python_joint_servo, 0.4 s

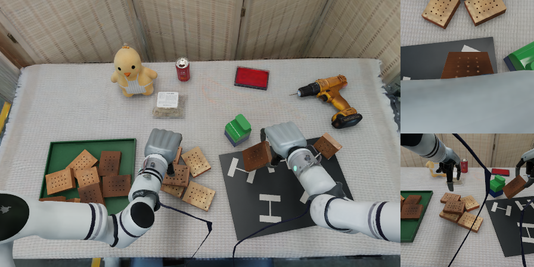R joints 71 -59 -1 -105 -10 43 -33, 466 -210 157, -7 45 -89, 100 6 -5, 65, tips -21 85 135, -30 139 150, -37 81 95, -41 87 70, -53 92 57. L joints -90 -80 -13 -98 -21 59 63, 459 57 151, -10 -21 -97, 99 -16 -6, 82, tips 0 76 138, 12 148 148, 23 82 97, 37 84 82, 59 86 88. Camera 197 -27 902, 41 1 -91, -3 -100 -2
right.servo_j([1.231, -1.036, -0.019, -1.826, -0.179, 0.751, -0.580])
right.gripper.move(0.065)
right.move_thumb(-0.021, 0.085, 0.135)
right.move_index(-0.030, 0.139, 0.150)
right.move_middle(-0.037, 0.081, 0.095)
right.move_ring(-0.041, 0.087, 0.070)
right.move_little(-0.053, 0.092, 0.057)
left.servo_j([-1.568, -1.400, -0.223, -1.706, -0.369, 1.031, 1.092])
left.gripper.move(0.082)
left.move_thumb(0.000, 0.076, 0.138)
left.move_index(0.012, 0.148, 0.148)
left.move_middle(0.023, 0.082, 0.097)
left.move_ring(0.037, 0.084, 0.082)
left.move_little(0.059, 0.086, 0.088)

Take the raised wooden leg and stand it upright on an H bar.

right.servo_j([1.114, -1.028, -0.070, -1.773, -0.484, 0.763, -0.642])
right.gripper.move(0.020)
left.servo_j([-1.388, -1.453, -0.122, -1.843, -0.074, 1.271, 0.943])
left.gripper.move(0.088)
left.move_thumb(0.000, 0.077, 0.138)
